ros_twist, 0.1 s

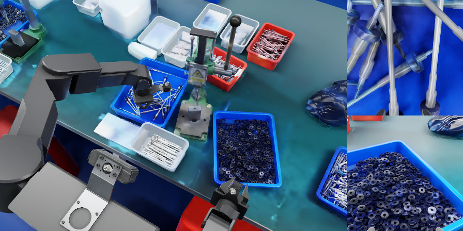R 356 -210 165, 97 0 -25, 0 -100 0, 39. L 526 252 34, -3 1 -100, -74 -67 1, 23. Camera -81 -236 1137, 47 27 -84, 50 -86 0

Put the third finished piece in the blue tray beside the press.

right_twist: {linear: {x: 0.000, y: 0.000, z: 0.000}, angular: {x: 0.00, y: 0.00, z: 0.00}}
right_gripper: {position: 0.040}
left_twist: {linear: {x: 0.035, y: -0.015, z: 0.237}, angular: {x: -0.01, y: -0.08, z: 0.06}}
left_gripper: {position: 0.050}
